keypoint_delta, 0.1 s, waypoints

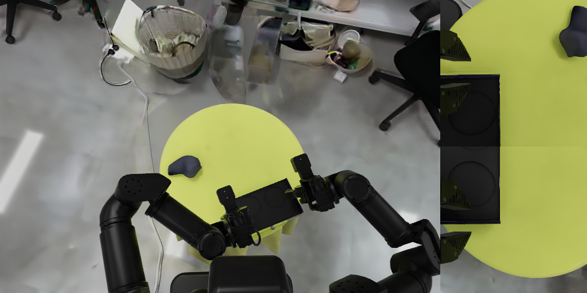R 266 1160 327, -11 96 28, 93 0 37, 33. L 39 1159 237, -8 96 27, 94 -2 35, 33. Camera 1279, 0 92 40, 100 1 0

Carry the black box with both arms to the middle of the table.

R500502498504500502496500498 L509502499489501493499499495
